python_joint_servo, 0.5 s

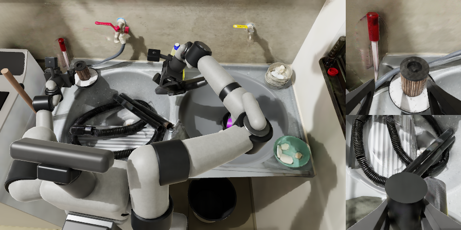R joints -64 50 -49 -104 24 31 -78, 501 -74 252, -15 53 -84, 99 12 -10, 33. L joints 11 19 27 -126 17 41 -13, 585 390 156, 96 9 -28, 9 -100 -2, 67. Torso joints 702. Base. Camera -97 -229 963, 54 11 -84, 17 -99 -2
right.servo_j([-1.114, 0.878, -0.860, -1.808, 0.421, 0.547, -1.357])
right.gripper.move(0.033)
left.servo_j([0.200, 0.329, 0.477, -2.200, 0.305, 0.721, -0.225])
left.gripper.move(0.067)
torso.move(0.702)
base.move(0.000, 0.000, 0.000)

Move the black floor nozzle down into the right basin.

right.servo_j([-1.029, 0.963, -0.822, -1.720, 0.492, 0.562, -1.313])
right.gripper.move(0.015)
left.servo_j([0.274, 0.514, 0.423, -2.200, 0.237, 0.549, -0.392])
left.gripper.move(0.048)
